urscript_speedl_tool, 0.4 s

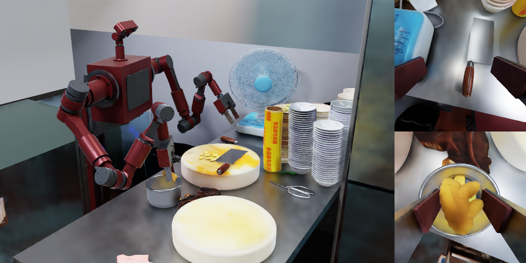R -111 751 1529, 14 99 -2, -7 -1 -100, 54. L 210 733 2216, 53 82 -21, -37 0 -93, 92. Camera 874, 0 34 94, 100 0 0

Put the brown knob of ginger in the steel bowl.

speedl(in_tool([-0.009, -0.006, 0.095, 0.00, 0.00, 0.00]), a=5) # right
rq_move(221) # right
speedl(in_tool([0.000, 0.000, 0.000, 0.00, 0.00, 0.00]), a=5) # left
rq_move(2) # left
